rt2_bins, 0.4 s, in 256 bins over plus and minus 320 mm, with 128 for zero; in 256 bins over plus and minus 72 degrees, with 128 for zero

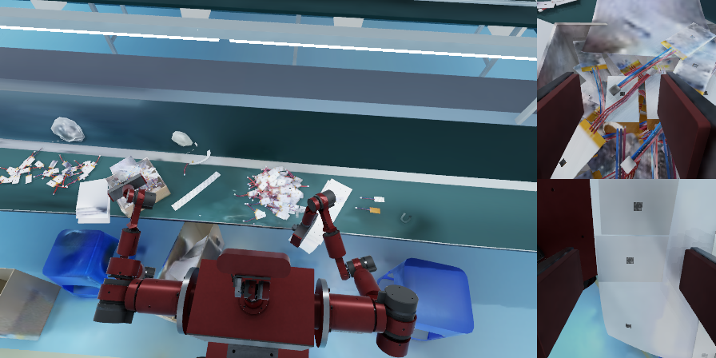R 363 -161 29, -15 8 -98, 86 -49 -18, 54. L 547 692 132, 57 52 -63, 67 -74 0, 41. Camera -136 -41 1335, 53 3 -84, 8 -100 1

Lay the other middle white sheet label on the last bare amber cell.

0 128 128 125 128 128 128 105 128 128 128 128 128 128 139
